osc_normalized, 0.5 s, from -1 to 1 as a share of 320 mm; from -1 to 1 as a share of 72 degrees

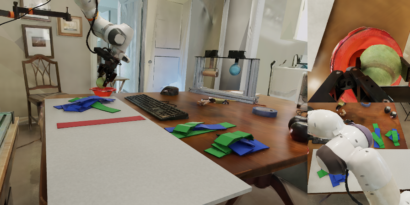R 483 532 83, -37 22 -90, -31 88 35, 59. Camera 199 -654 249, 46 86 -22, 89 -46 5

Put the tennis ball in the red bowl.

[-0.006, 0.002, -0.031, -0.001, 0.000, -0.002, 0.56]
